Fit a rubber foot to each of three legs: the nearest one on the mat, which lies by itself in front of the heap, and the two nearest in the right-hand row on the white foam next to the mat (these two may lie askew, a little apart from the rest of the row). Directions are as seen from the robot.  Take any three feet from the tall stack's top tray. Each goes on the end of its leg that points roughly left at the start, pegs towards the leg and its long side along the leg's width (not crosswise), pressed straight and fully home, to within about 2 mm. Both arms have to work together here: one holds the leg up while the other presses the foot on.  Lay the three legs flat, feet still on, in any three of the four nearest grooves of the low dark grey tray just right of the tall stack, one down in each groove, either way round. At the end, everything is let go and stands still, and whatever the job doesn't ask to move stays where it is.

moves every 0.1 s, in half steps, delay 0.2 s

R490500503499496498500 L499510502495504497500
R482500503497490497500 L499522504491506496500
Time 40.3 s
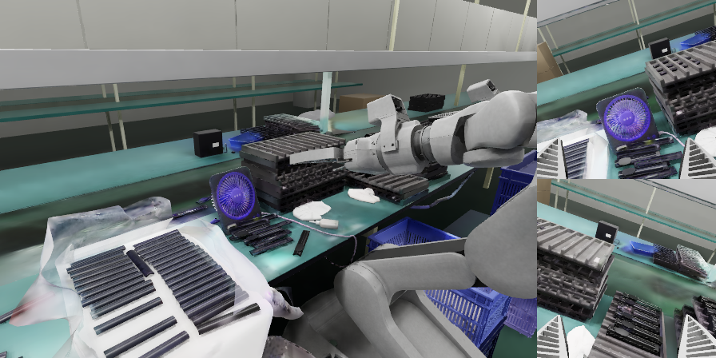C521 R623557506437537568562471573119e714522370 L528557423439536571579530553118e578495283

R461496510496480493493 L499542513479514491489
R441494512494472493493 L497558519470520487489e471530516
R420486519494464491488 L496564526465524486484e446540531
R411484522493460489492 L491562527466524488490
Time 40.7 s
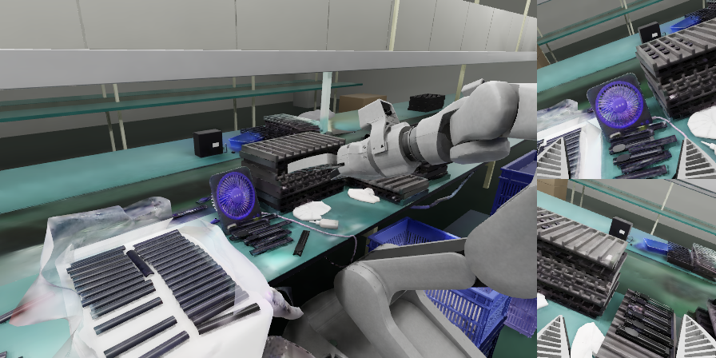C521 R620559506433541562555471578115e714529376 L527563423444544570583530547113e576495283

R401482526493456487487 L484564525464526489485
R399484531493454487491 L481564524464526489491
R396480538494452485485 L476562525464524491485
R397482540494450485490 L478564525464524489490
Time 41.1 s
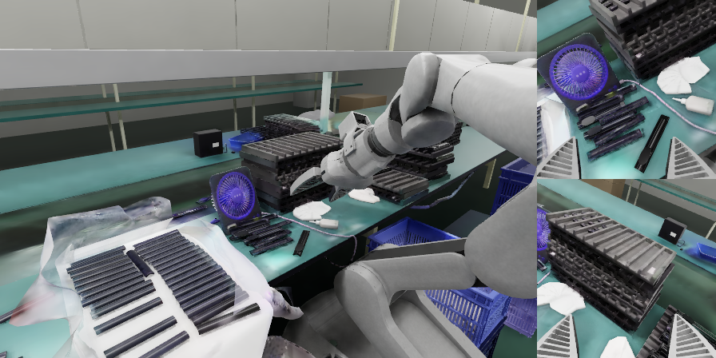C521 R600559507421552533524476594095e710554421 L528580428465570563594528521088e558499295

R399480541494450485486 L471546522469522494489
R400478543494452485491 L468532519477518498495
R407476545494456487487e430404672 L479524516483512498494
R411472548495460489492e427396646 L481518513487508497500
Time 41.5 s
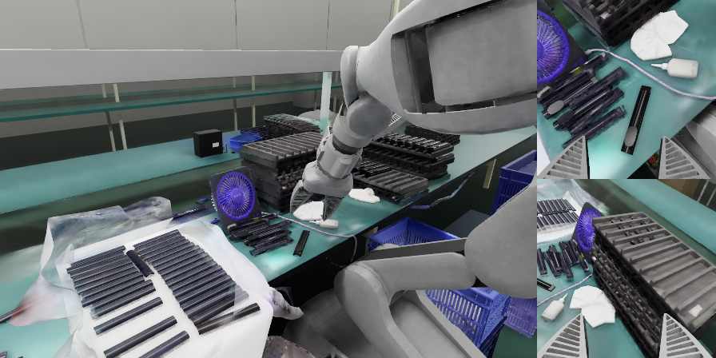C521 R579560509422563498485485598074e698550465 L527594431482586549598521500071e538490314

R424470557499466490489 L470500529491508498494e469542537
R424464549498468492494 L463494539492510500500e469568539
R422468535497470495491 L467504546487514497491e464584559
R423468529497474497495 L474514548484516494493e458568584
